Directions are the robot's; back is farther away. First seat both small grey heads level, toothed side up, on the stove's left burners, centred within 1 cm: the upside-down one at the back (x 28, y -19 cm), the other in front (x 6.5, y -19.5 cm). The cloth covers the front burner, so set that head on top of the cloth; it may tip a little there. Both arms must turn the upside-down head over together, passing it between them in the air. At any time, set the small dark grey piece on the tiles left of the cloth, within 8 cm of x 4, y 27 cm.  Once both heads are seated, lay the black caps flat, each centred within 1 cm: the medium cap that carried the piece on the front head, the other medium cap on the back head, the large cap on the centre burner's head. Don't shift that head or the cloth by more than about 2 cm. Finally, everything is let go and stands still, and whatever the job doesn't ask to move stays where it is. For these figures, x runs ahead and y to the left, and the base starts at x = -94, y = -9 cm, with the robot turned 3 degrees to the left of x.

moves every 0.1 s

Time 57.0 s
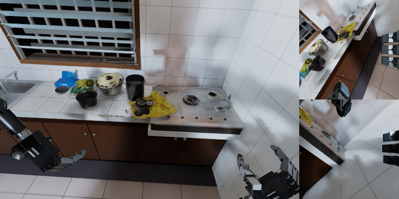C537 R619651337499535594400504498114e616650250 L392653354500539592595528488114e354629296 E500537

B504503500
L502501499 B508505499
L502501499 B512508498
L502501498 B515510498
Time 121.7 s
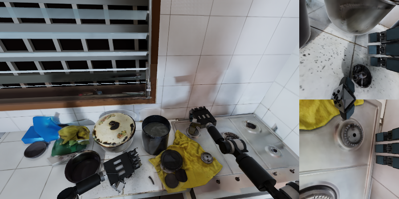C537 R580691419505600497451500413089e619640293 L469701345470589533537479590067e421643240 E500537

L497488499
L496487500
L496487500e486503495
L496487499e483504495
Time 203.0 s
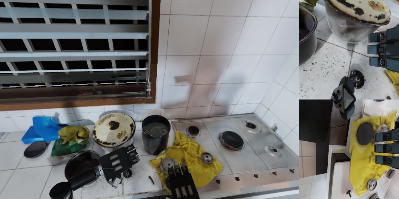C537 R534697320518598508452516414087e593636214 L467690345470589534537478590067e414644237 E500537

R503507500
R502511500
R501513500
R501510500
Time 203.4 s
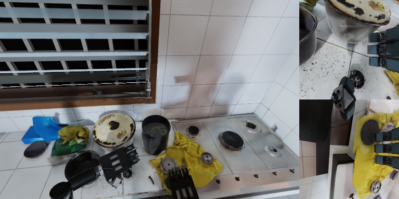C537 R535702320517598508451515414087e593637216 L467690345470589534537478590067e414644237 E500537

R501507501
R500508501
R503505495
R507502490
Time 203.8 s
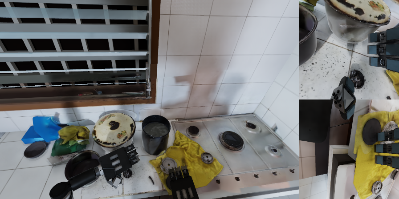C537 R536703319517598509451516414087e593638217 L467690345470589534537478590067e414644237 E500537

R506501491
R505500492
R506500492
R506500492
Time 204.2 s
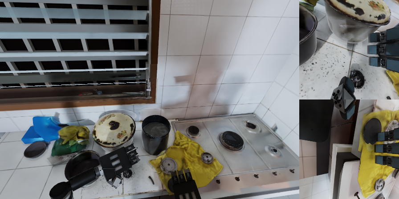C537 R538703316517598509451516414087e596637215 L467690345470589534537478590067e414644237 E500537

R504500495
R501494498
R500489499
R500493500
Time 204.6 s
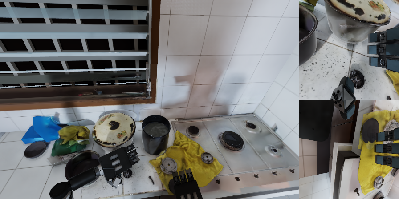C537 R539701315518598509451516414087e597636213 L467690345470589534537478590067e414644237 E500537

R497495504
R495493507
R494491508e499502503
R494491508e499503504
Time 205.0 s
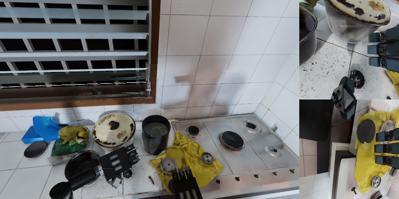C537 R538698317518598508451516414087e596636213 L467690345470589534537478590067e414644237 E500537

R496495505
R499499501
hold
hold
R501501504
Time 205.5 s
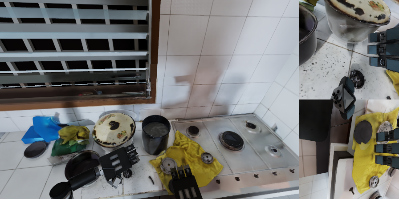C537 R537697318518598508451516414087e596636214 L467690345470589534537478590067e414644237 E500537

R503502508
R503502509
R503502508
R502501505
